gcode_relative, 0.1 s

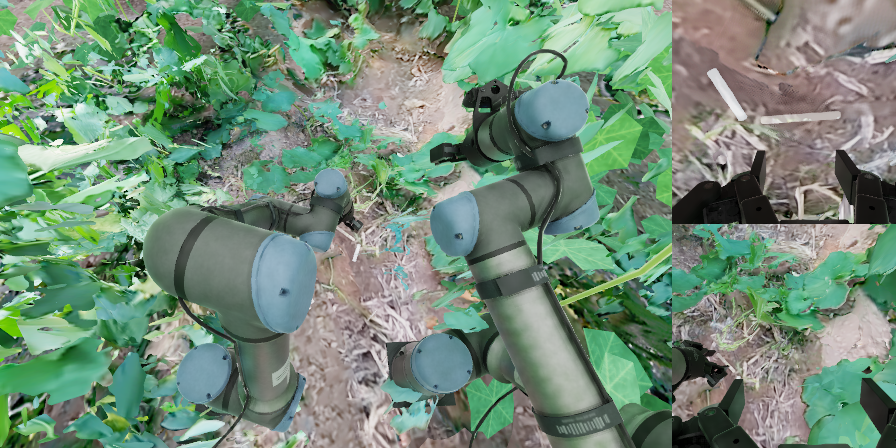R 378 -297 462, 47 2 -88, 2 -100 -1, 88. L 446 -78 77, 18 -17 -97, 70 71 0, 57. Camera -90 -13 1038, 48 -3 -87, -4 -100 1

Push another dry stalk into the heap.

T2 G91 G1 X2.2 Y-1.3 Z-5.3 A-0.6 B-0.2 C0.3 S56.0
